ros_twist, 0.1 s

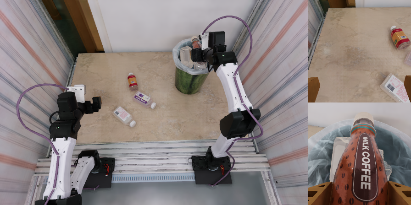R 482 -245 332, 78 10 -62, 16 -99 5, 57. L 258 313 264, 82 3 -57, 4 -100 0, 92. Camera -161 -1 969, 49 -1 -87, -2 -100 0

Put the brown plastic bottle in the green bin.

right_twist: {linear: {x: 0.003, y: -0.018, z: -0.006}, angular: {x: 0.04, y: 0.00, z: -0.22}}
right_gripper: {position: 0.016}
left_twist: {linear: {x: 0.000, y: 0.000, z: 0.000}, angular: {x: 0.00, y: 0.00, z: 0.00}}
left_gripper: {position: 0.092}
